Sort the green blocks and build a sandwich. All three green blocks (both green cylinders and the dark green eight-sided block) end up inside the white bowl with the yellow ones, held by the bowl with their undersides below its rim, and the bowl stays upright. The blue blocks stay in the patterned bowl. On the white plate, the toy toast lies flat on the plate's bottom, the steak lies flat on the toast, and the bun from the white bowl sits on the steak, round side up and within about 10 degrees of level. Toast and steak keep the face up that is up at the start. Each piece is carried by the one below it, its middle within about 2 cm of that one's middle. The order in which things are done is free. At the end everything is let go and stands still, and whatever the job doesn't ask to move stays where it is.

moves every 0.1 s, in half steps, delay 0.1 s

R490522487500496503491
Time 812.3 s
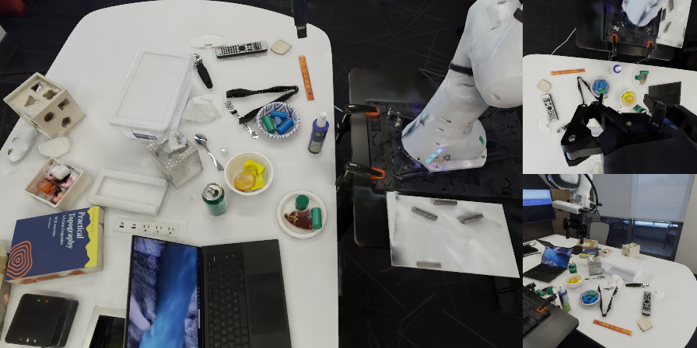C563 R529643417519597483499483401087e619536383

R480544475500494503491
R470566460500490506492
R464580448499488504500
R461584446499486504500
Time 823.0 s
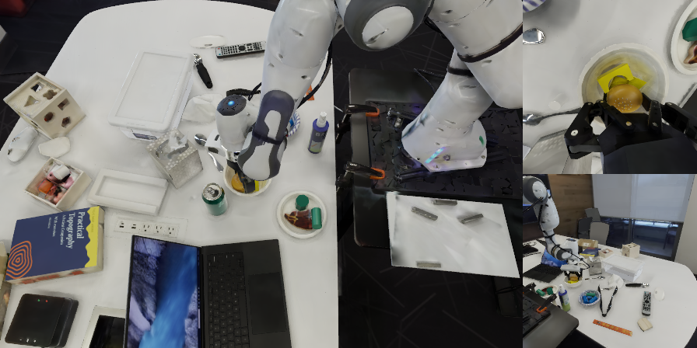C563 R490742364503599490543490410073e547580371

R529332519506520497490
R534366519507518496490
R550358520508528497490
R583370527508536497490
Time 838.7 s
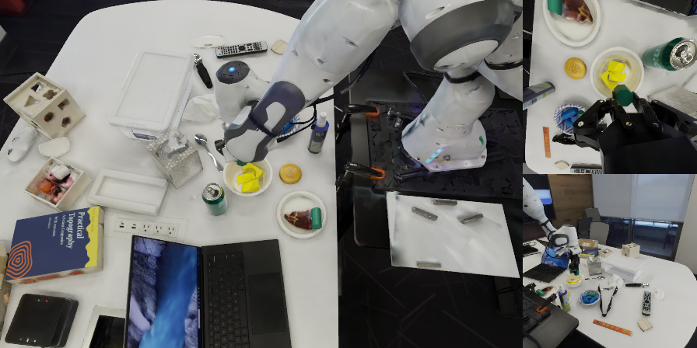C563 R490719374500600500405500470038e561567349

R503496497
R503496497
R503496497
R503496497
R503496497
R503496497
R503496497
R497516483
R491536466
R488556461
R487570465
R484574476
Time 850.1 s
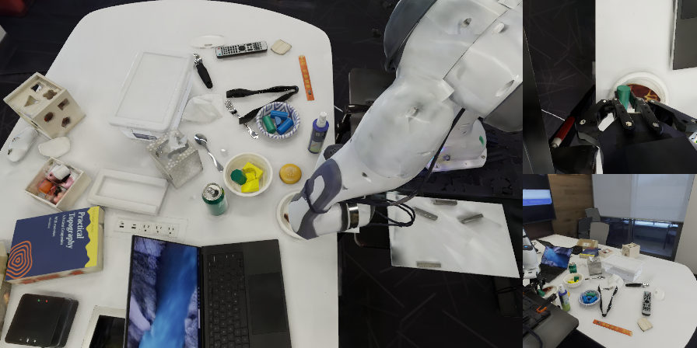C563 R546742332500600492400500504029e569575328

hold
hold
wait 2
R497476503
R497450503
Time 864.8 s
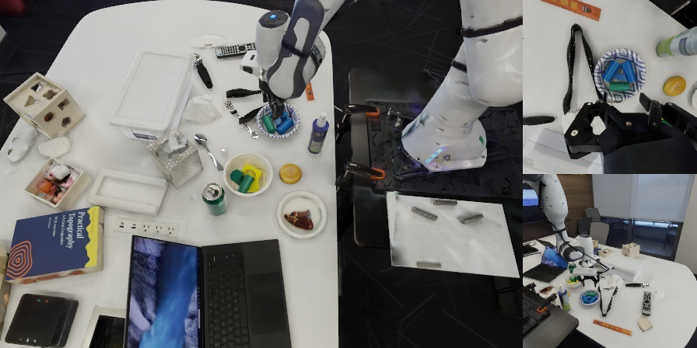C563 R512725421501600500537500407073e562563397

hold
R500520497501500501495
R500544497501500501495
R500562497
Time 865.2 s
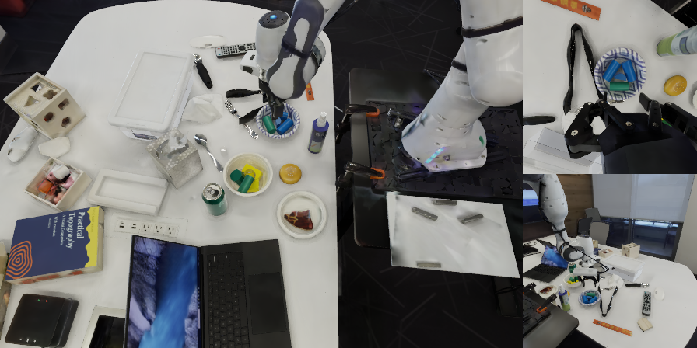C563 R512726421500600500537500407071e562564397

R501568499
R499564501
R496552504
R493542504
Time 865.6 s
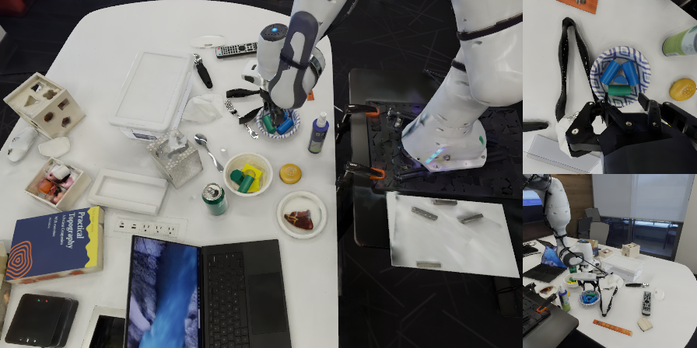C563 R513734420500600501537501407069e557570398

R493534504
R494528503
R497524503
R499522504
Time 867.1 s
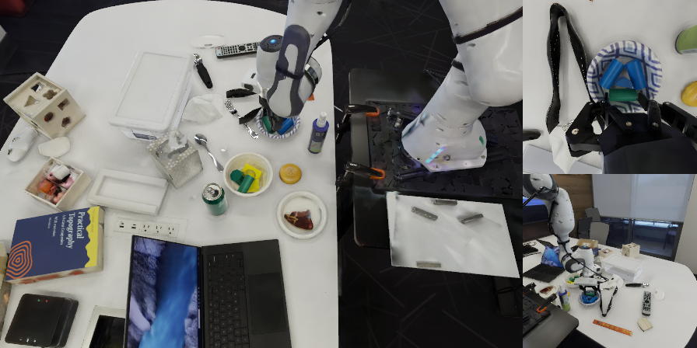C563 R512742420500600501536501407069e553577401

hold
hold
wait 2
R500498500500498500460
R500498500500498500460
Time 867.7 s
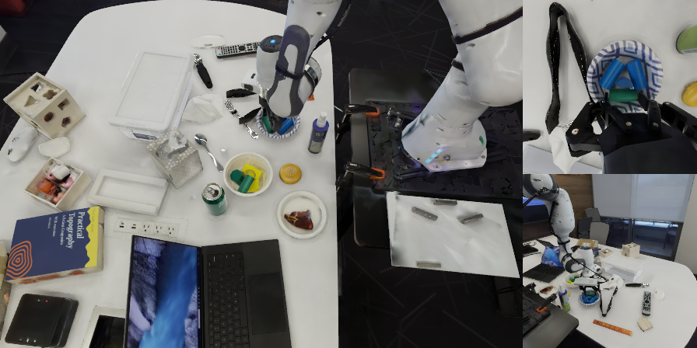C563 R512742420500600501536501407067e553577401

R501498501500498500460
R501498501500498500460
R501498501500498500460
R503498500500498500460
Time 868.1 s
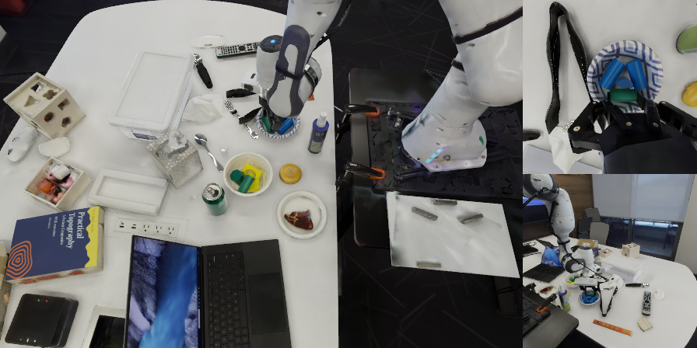C563 R512742420500600501536501407059e553577401

R503498500
R503498500
R501498499
R501498499
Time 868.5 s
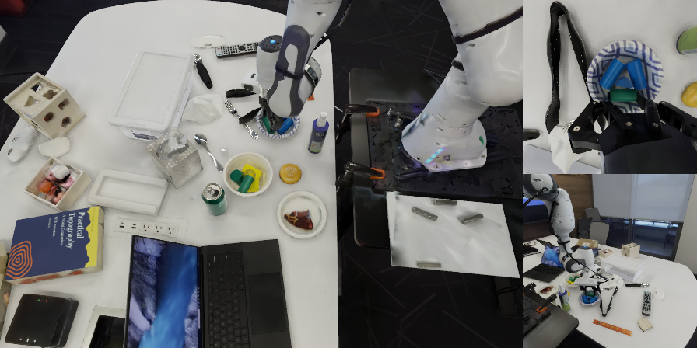C563 R512742421500600501537501407059e553577401

R501488499
R501478499
R501464499
R503450500
R506420497
R508396494
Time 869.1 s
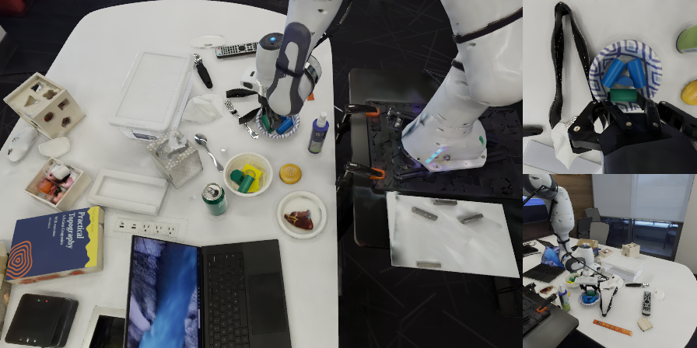C563 R511740421498600501537502407059e555575400

R502378466
R495366439
R487394415500502494490
R486424400500504494490
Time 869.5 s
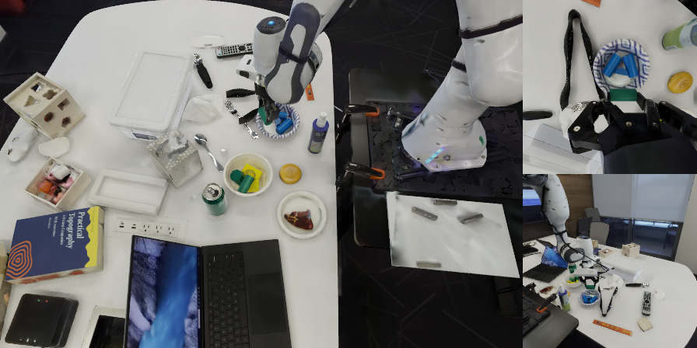C563 R507726418497600500539501408059e561565396

R484454396500506494490
R494476425500506494490
R492490434501506493490
R486496434501508493490
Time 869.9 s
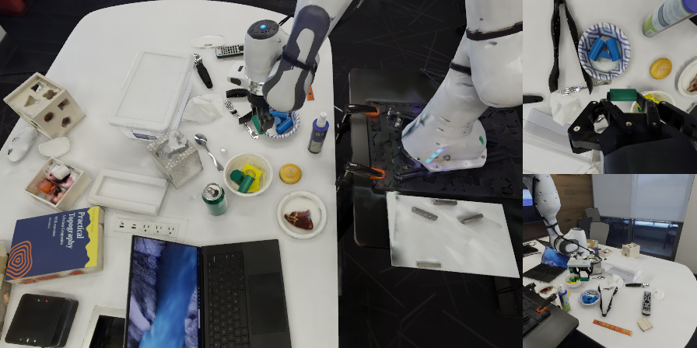C563 R503719403497600500540501408059e563559387

R477496423501508493490
R479496435501508496490
R473500433501508496490
R471504430501508496490
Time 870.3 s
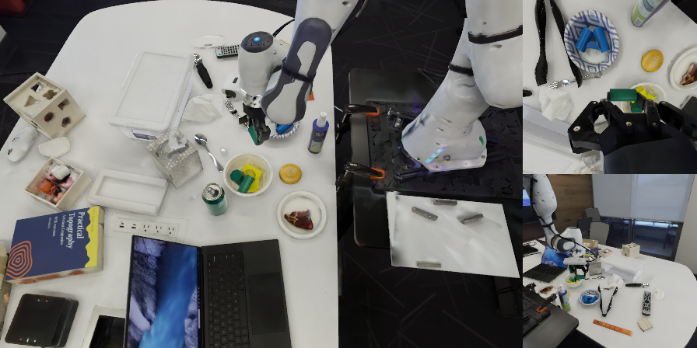C563 R500718393498600499540500408059e563559382

R465506421501508496490
R471508435503506494490
R471510433503506494490
R471510438503508494490
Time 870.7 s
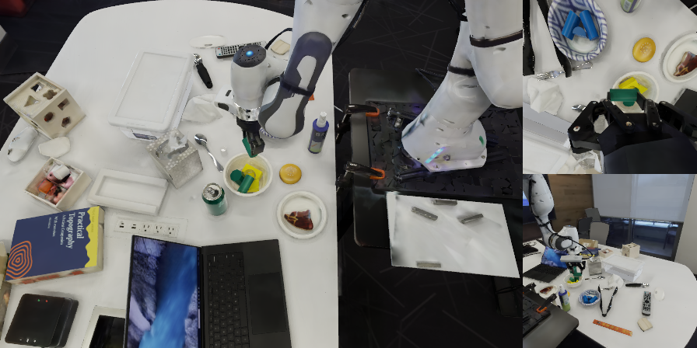C563 R496718382498600499540500408059e561560377

R469510440503508494490
R472510445503508494490
R478510457503508494490
R481508465503508494490
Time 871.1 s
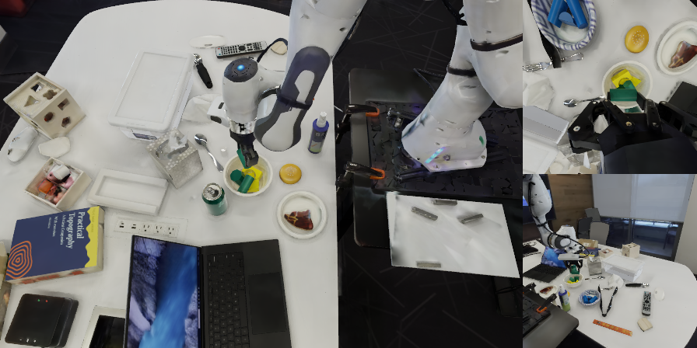C563 R492719373498600499540500408059e560562373

R485508472501508496490
R487506476501506496490
R490506476501506496490
R491506475503506494490
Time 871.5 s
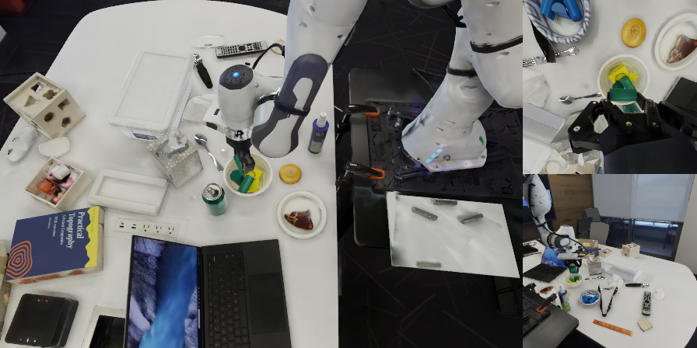C563 R490719369498600499540500408059e559563370

R492506473503508494490
R491506472503508494490
R493506479504508496490
R494504486503506497490
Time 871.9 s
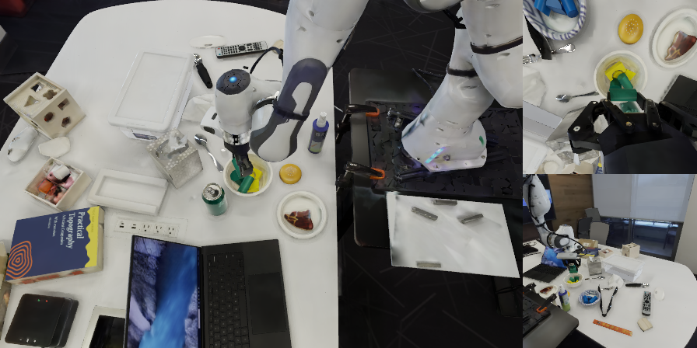C563 R489720366498600499540499408059e559564369

R496504493504506496490
R497504497503506497490
R497504497503506497490
R499504496501506496490
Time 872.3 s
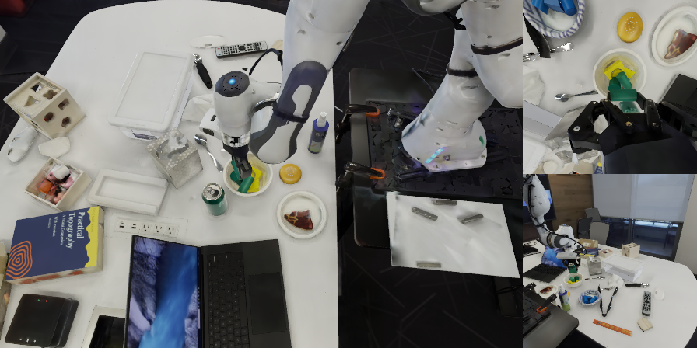C563 R489720365498600499540500408059e558564368

R500504494501506496490
R499502496
hold
hold
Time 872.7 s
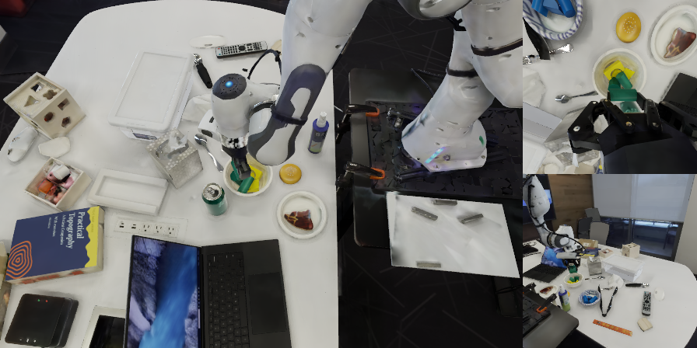C563 R488720365500600500538500407059e558564367

hold
hold
hold
hold
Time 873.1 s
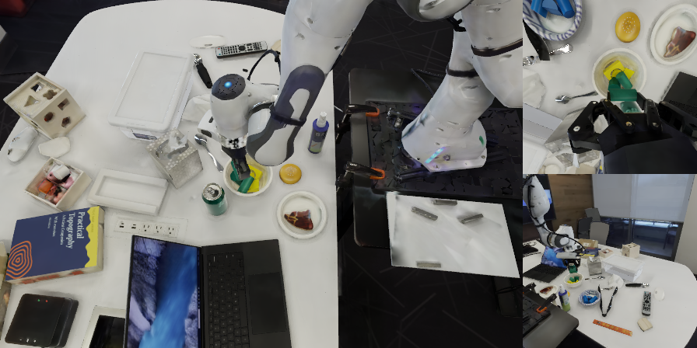C563 R488720365500600500537500407059e558565367

hold
R524504512500490500490
R546510525500482500490
R564516534500474500490
R567516540500472503490
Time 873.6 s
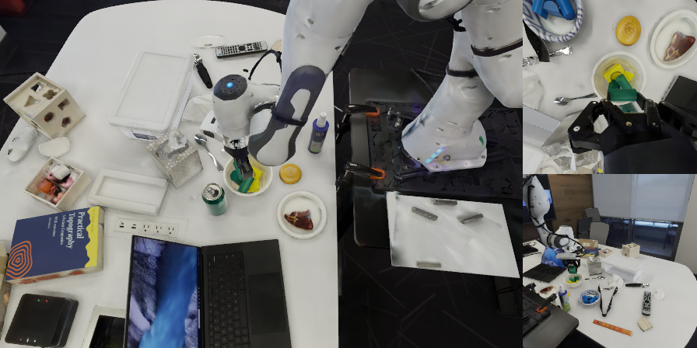C563 R491722366502600500540500408059e558565367

R563512536499474504490
R551506525499476504490
R534508514499482504490
R521508504497486506490
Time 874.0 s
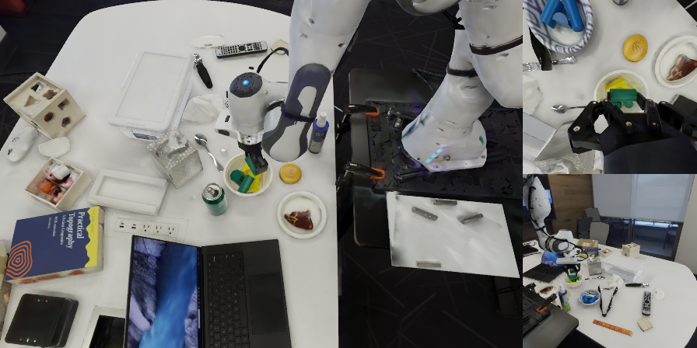C563 R500726372503600501548500412059e558565370

R511510497497490506490
R507514496497492506490
R504516499497492506490
R501518499497492506490
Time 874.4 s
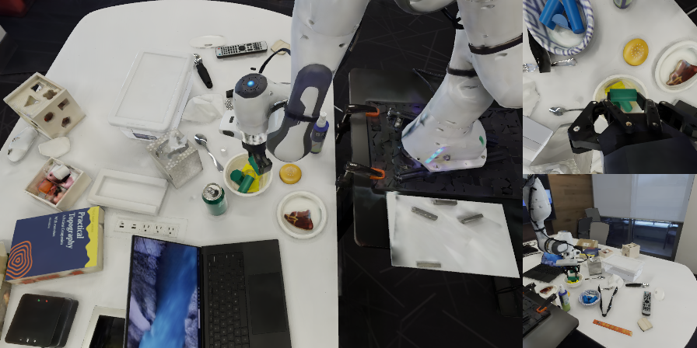C563 R502727372502600501550500413059e557565371

R501518499499494504490
R499518499499494504490
R496512496499494504490
R493508496497494506490
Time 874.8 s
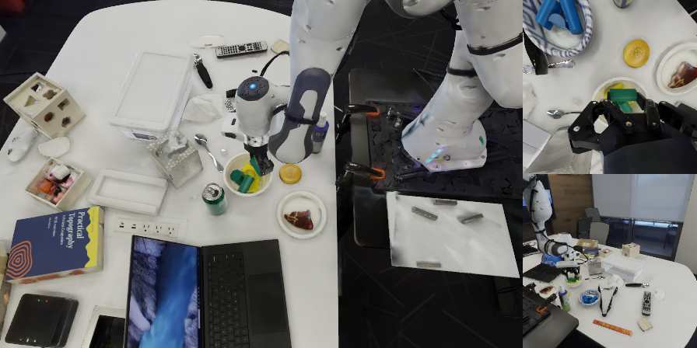C563 R503730373503600501550499414059e556567371

R491504494497494506490
R491502494497494506490
R493502496497494506490
R491500497497494506490
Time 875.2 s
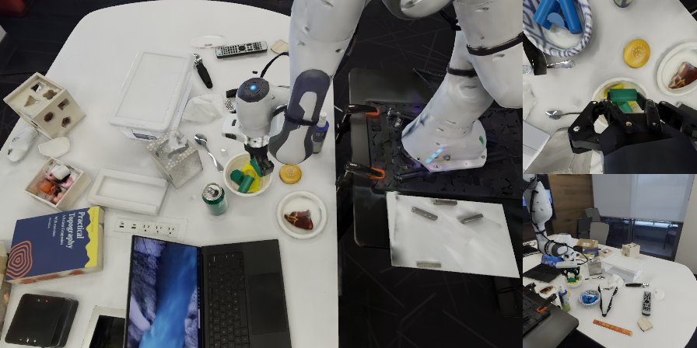C563 R503731373502600501550500414059e555567371

R496502499499494504514
R497500500499496501509
R501500499499498501509
hold
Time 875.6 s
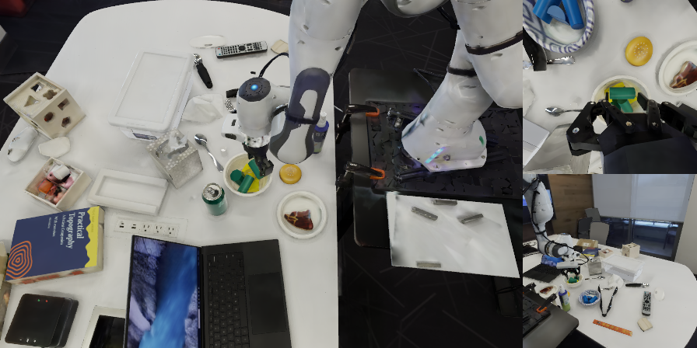C563 R501731372500600500552500415067e555568372

hold
R504500501
R504500501
R504500501
hold
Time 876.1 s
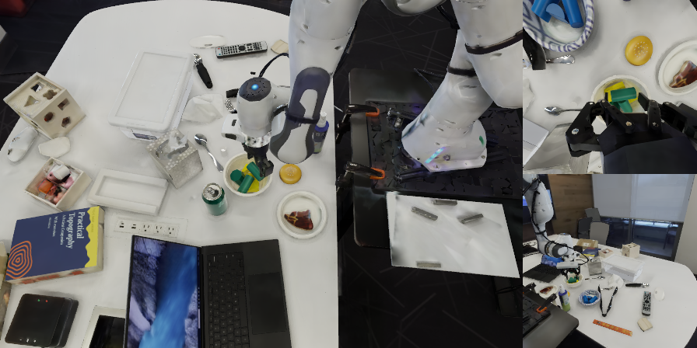C563 R501731372500600499553500415068e555568373

hold
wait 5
R500474500501502499510
R500452500501502499510
R518440481501512499508
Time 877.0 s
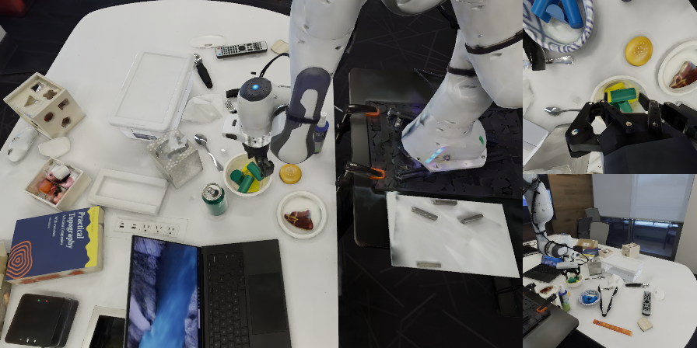C563 R501730372500600499553500415074e555567373

R540436464501524499500
R566452444501536496500
R578468431501544496500
R567482442501538496500
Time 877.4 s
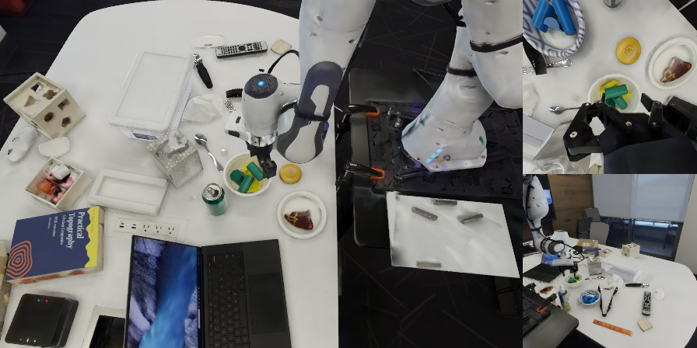C563 R505724367499600499545499411078e560562370

R564492445501536499500
R561500448503536500500
R561504445503538500500
R567506437501538501500
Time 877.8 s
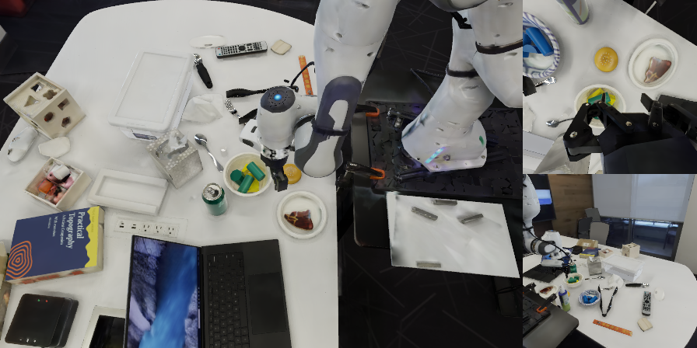C563 R515725359501600499530499405078e563560364

R567508431501538501500
R567510431501536501500
R565512432501536501500
R558512440501534501500
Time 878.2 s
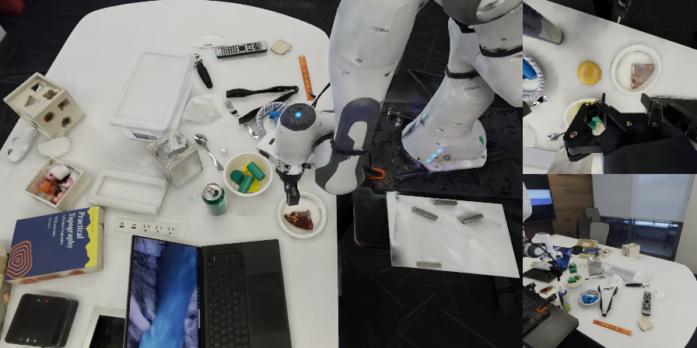C563 R525726349500600499515499401078e564560357

R550514448500530500500
R542514457501526499500
R531512468501522499500
R524510473503520500500
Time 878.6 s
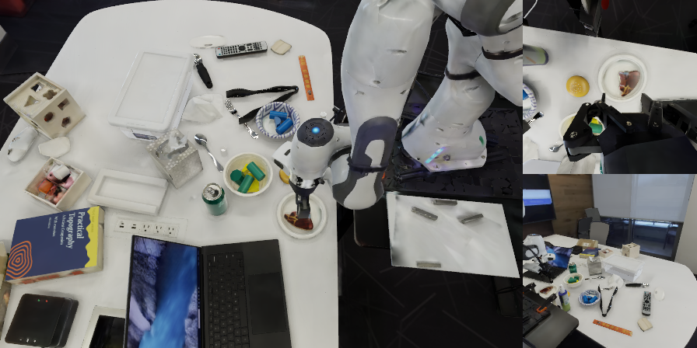C563 R532728341500600499503499400078e566561352

R521508476501518501500
R519508477501516501500
R519508480501516501500
R518508481500514500500
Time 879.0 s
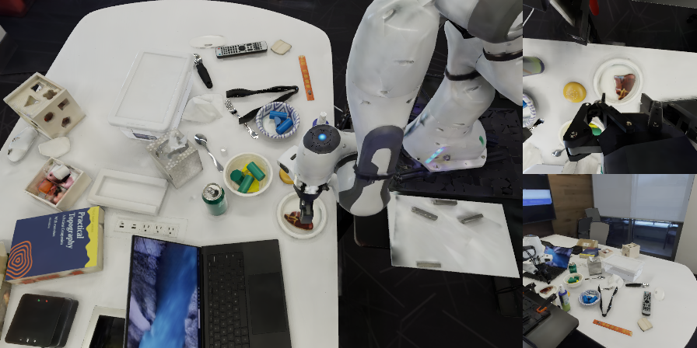C563 R535728339500600499498499400078e566561350

R517508480500514500500
R517508480501514499500
R511506486503512500500
R508506489503510500500
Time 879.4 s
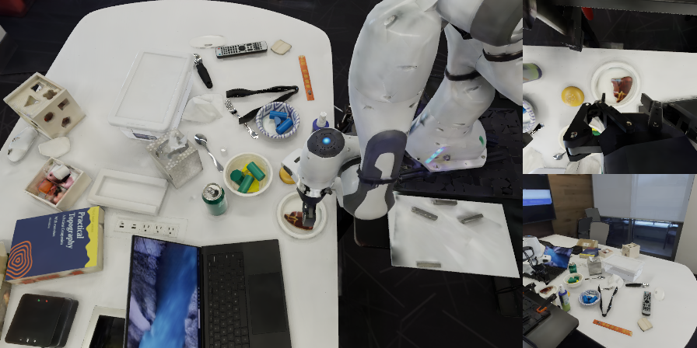C563 R537729337500600499495499400078e566562349

R506504491501508501500
R504504496501508501500
R503504497501508501500
R503504497501508499500
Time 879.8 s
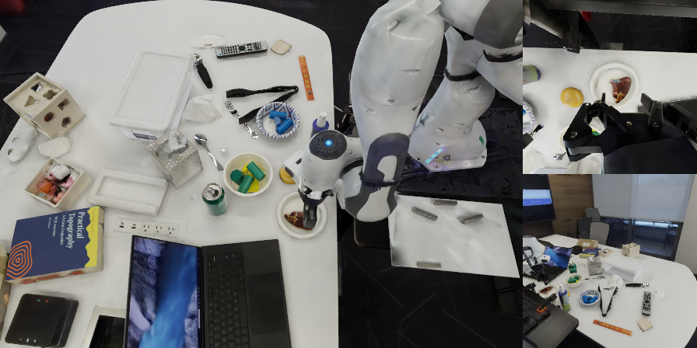C563 R537729336500600499494499400078e567562348

R504504496
R503504494
R500502497
hold
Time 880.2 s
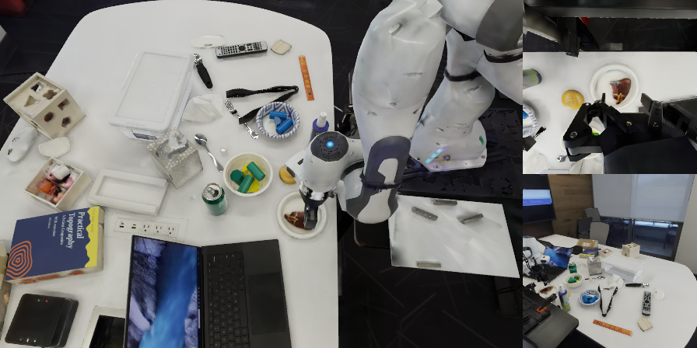C563 R538729336500600500491500400078e567562347

R494502500
R496502501
R496502501
hold
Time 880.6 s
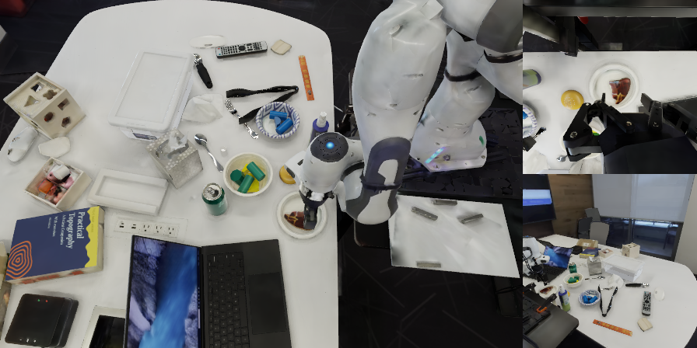C563 R538730335500600500490500400078e567562347

hold
hold
hold
hold
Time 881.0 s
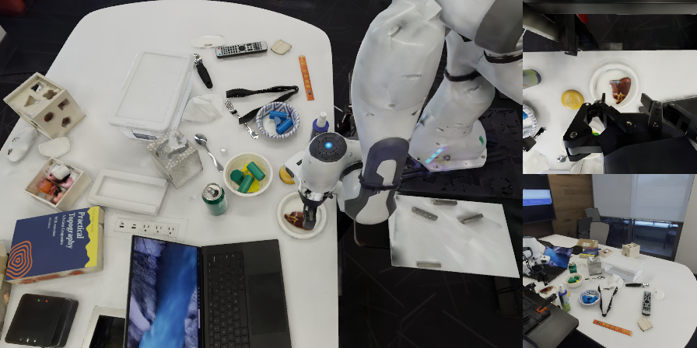C563 R537730335500600500490500401078e566563347

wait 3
R500520500
R501544499
R501562499
R499568499
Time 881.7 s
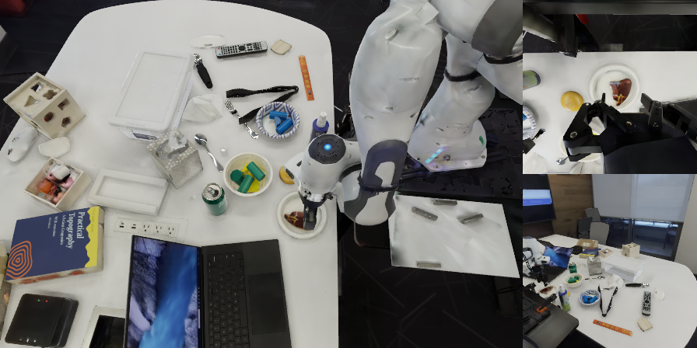C563 R538732336501600501490501401078e565564346

R497566497
R494556494
R493544493496498504500
R493534493496498504500
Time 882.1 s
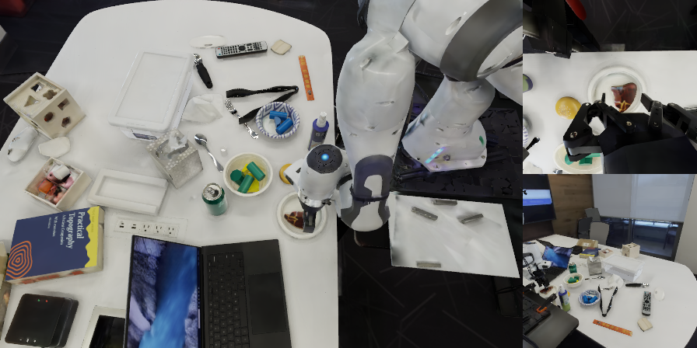C563 R539740336502600502490502401078e560572344

R494528492496496504500
R494524492494496503500
R494522492494496503500
R494520492494498503500
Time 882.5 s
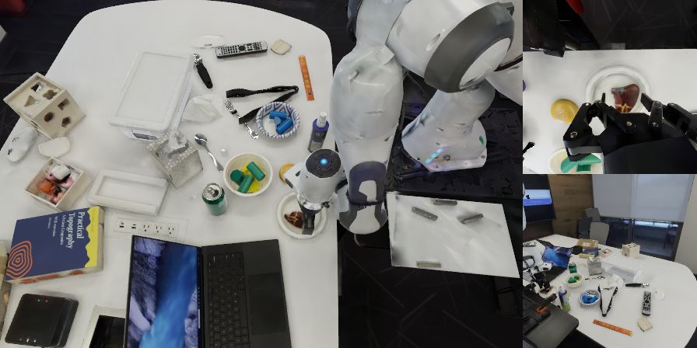C563 R539744336502600502490502401078e557576344

R496520493496498504500
R496514493496498504500
R497510492496498504500
R497506492494498503500
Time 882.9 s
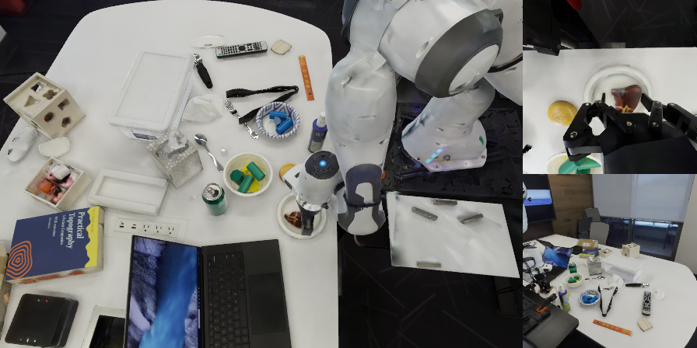C563 R538746336501600502490502401078e556579344

R497502492494498503500
R497502492494498503500
R497502492494496503500
R499502496
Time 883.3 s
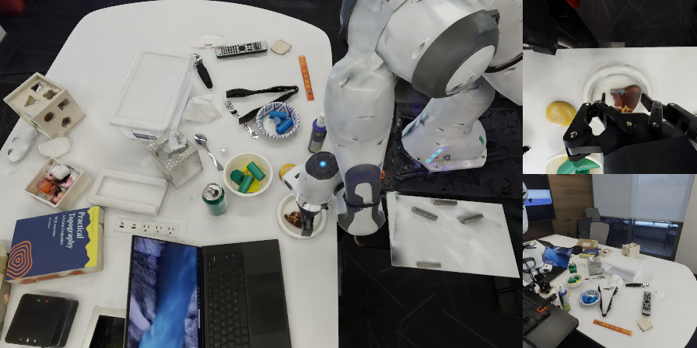C563 R538747336501600501490501401078e555579344

hold
hold
hold
R504498499
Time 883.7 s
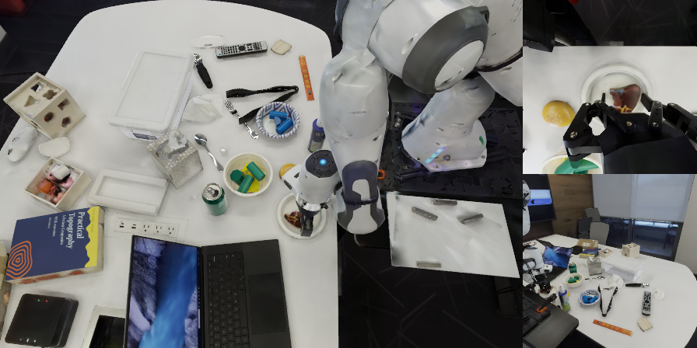C563 R537747335500600499491499400078e553580347

R504498499
R503498500
R501498501
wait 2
R501498501503500500460
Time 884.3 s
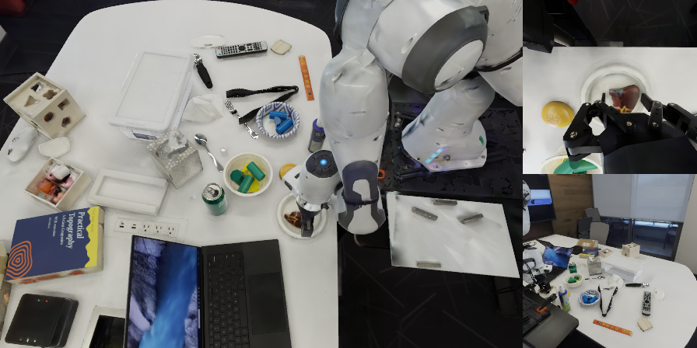C563 R538747335500600499491499400078e553580347

R501498501503500500460
R500498503503502500460
R499498504503502500460
R499498504503502500460
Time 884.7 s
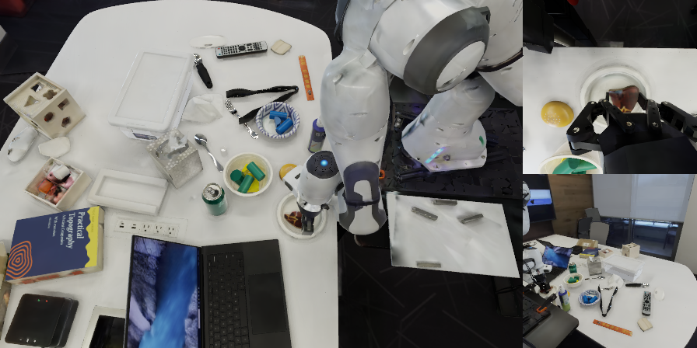C563 R538747335500600499492499400064e554580346

R499498504501504499460
R500498503500504500460
hold
hold
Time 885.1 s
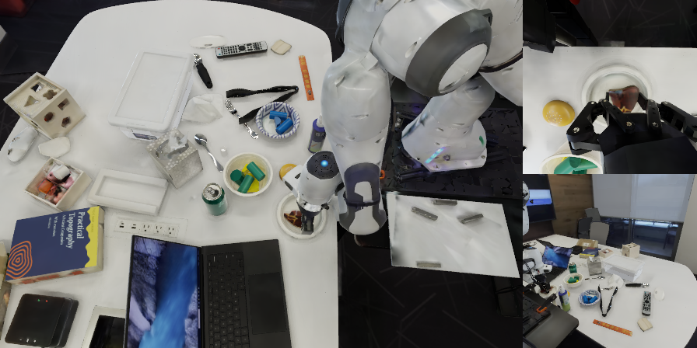C563 R538747336500600500492500400064e554580345

hold
hold
R500472497
R500448497
R501408499499502499490
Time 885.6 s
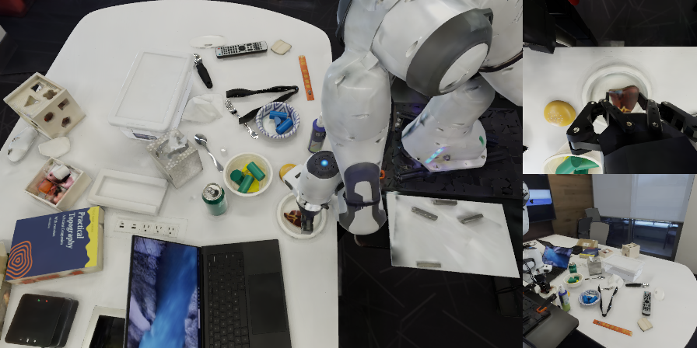C563 R538747336499600500490500400064e555578346

R504378499499504499490
R506352503500506497490
R507336507501510499490
R510328515500512500490
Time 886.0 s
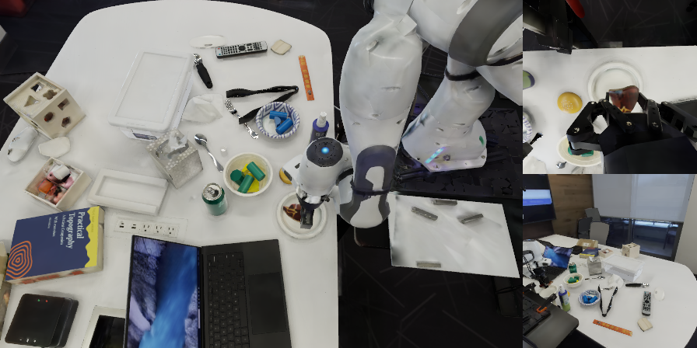C563 R536732336500600500487500401064e565565347

R513326518500514500490
R516334535497514500490
R518340548496512499490
R518374565496510499490
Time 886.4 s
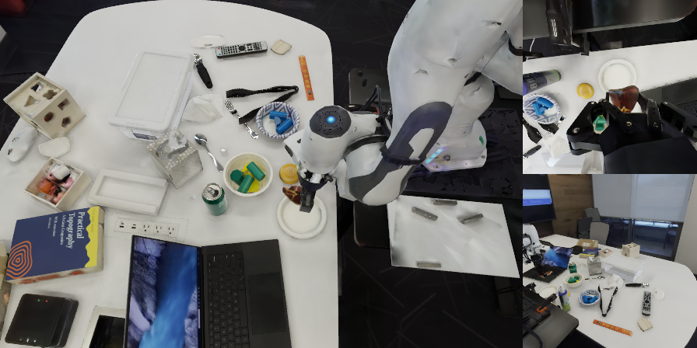C563 R535709340499600502480502402064e587547351

R517404575496510499490
R514428578496508499490
R506454581496508499490
R497470586496506501490
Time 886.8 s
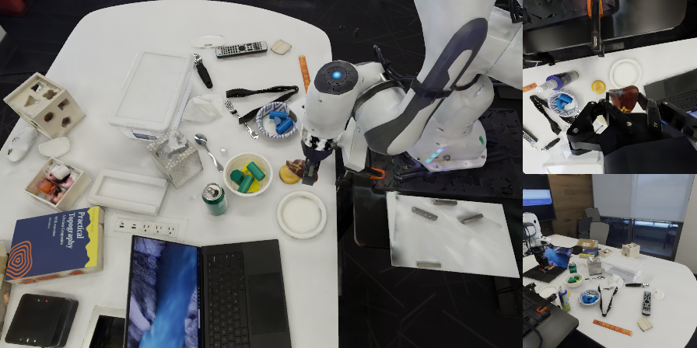C563 R537695352501600501475502403064e600538370

R489482595499506501490
R487490577
R484492579500500503490
R483492587500500503490
